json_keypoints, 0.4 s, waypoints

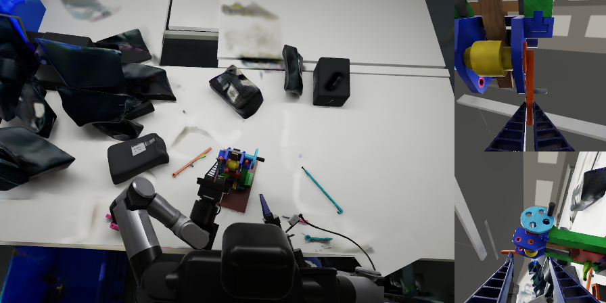R 307 -94 237, 93 30 23, 26 -5 -97, 50. L 410 68 323, 95 -27 15, 27 96 -1, 11. Camera 55 48 1298, 38 0 -93, 4 -100 2
{"right": {"points": [196.1, -130.2, 209.6, 298.2, -92.4, 271.0, 316.2, -96.2, 203.2]}, "left": {"points": [295.9, 99.9, 304.4, 414.3, 82.7, 322.4, 405.9, 52.8, 322.7]}}

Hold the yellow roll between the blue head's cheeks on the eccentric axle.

{"right": {"points": [196.2, -130.2, 209.7, 298.2, -92.4, 271.4, 316.4, -96.2, 203.3]}, "left": {"points": [295.5, 100.1, 303.1, 416.3, 91.0, 319.4, 404.1, 46.5, 319.8]}}
